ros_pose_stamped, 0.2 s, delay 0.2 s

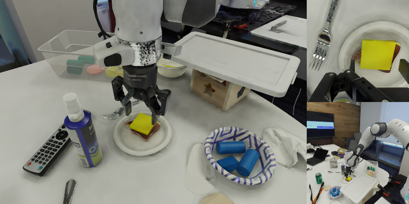R 625 129 50, 2 0 -100, -38 92 -1, 71. Camera 844 420 405, -51 -57 -65, -74 67 0
pose: {position: {x: 0.6254, y: 0.1295, z: 0.0495}, orientation: {x: -0.195, y: 0.981, z: -0.004, w: 0.011}}
gripper: {position: 0.0713}

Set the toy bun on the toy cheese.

pose: {position: {x: 0.6034, y: 0.0929, z: 0.1079}, orientation: {x: -0.211, y: 0.978, z: -0.003, w: -0.007}}
gripper: {position: 0.0707}
